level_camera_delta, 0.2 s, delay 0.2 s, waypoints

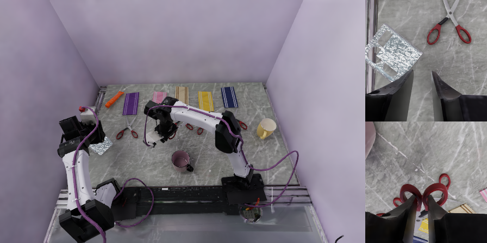R -78 791 446, -14 99 -3, -77 -9 64, 15. L -400 739 417, -2 65 76, 100 0 3, 27. Camera 923, -1 84 55, 100 2 0

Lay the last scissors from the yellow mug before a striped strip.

R465524492502467489485 L500500500500501499499
